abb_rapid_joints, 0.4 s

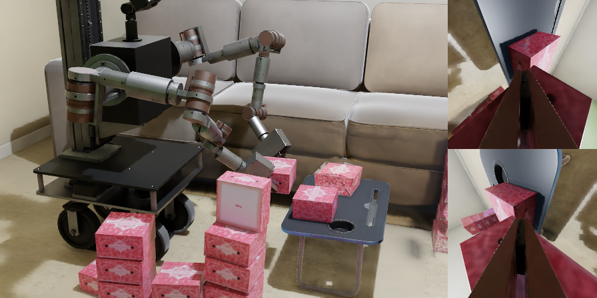R joints -8 83 -26 -89 20 55 -147, 521 -59 365, 68 41 -61, -68 2 -74, 0. L joints -19 82 77 -111 15 51 85, 518 120 367, 66 -44 -61, 67 -3 74, 0. Camera 944 -1739 1142, -32 88 -34, 94 34 0
T_ROB_R: MoveAbsJ [-7.6,82.7,-26.1,-88.5,19.7,54.7,-147.1], vmax, fine, tool0;
T_ROB_R: g_MoveTo 0.0;
T_ROB_L: MoveAbsJ [-18.6,82.2,77.5,-111.3,14.8,50.5,85.5], vmax, fine, tool0;
T_ROB_L: g_MoveTo 0.0;

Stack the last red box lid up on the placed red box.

T_ROB_R: MoveAbsJ [-5.5,83.2,-27.2,-85.9,21.8,51.8,-147.2], vmax, fine, tool0;
T_ROB_L: MoveAbsJ [-20.0,81.9,77.9,-108.8,16.1,47.2,83.7], vmax, fine, tool0;
